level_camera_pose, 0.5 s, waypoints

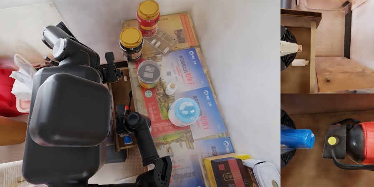R -84 1026 55, 2 99 -10, 99 0 17, 37. L -156 997 418, -1 95 31, 99 -5 16, 17. Camera 943, 0 96 29, 100 0 0
R479756264502599490599500517037 L461749354499595531599495516017

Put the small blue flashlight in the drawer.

R479767263502599489599500517019 L461767356494594534599500517004
